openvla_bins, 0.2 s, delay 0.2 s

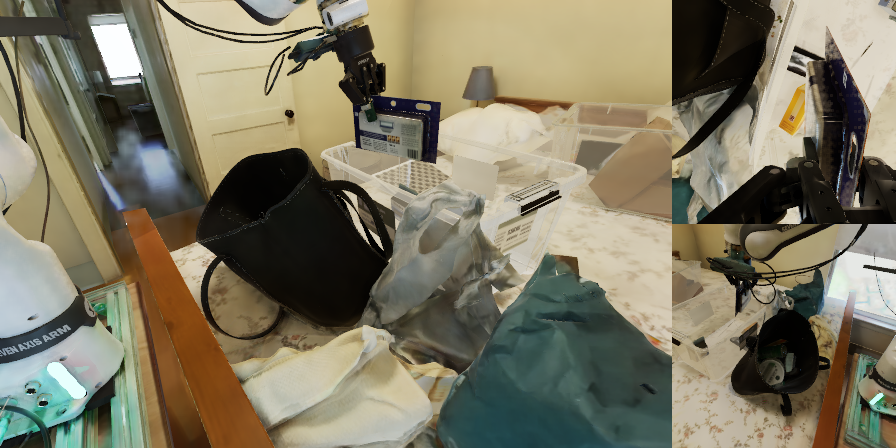R 82 -235 715, 34 85 39, 62 -52 59, 23. Camera 544, -5 -87 -49

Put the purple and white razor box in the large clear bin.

153 153 154 128 133 131 0
